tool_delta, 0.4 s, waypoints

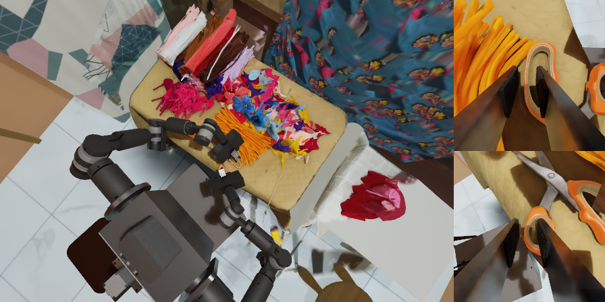R -45 1133 73, -26 81 52, 94 8 34, 21. L 38 1133 144, 39 85 -36, -70 1 -71, 20. Camera 1152, -1 99 16, 100 1 0

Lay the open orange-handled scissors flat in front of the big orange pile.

R520497448501500501498 L518500446501499500501
